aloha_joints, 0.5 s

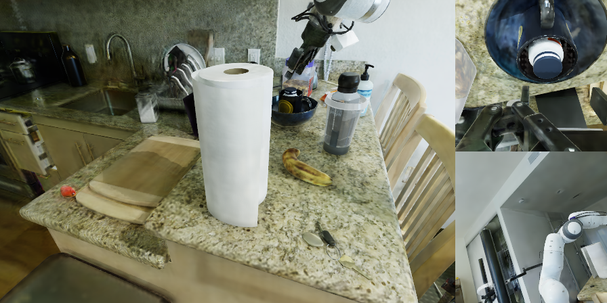R joints -6 28 -6 -81 17 131 -32, 788 -112 171, 41 9 -91, -20 98 0, 68. Camera 238 571 395, 69 -50 -52, -60 -80 -3
[-0.105, 0.483, -0.099, -1.413, 0.291, 2.287, -0.554, 0.78]

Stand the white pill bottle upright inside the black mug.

[-0.098, 0.392, -0.111, -1.464, 0.259, 2.239, -0.513, 1.00]
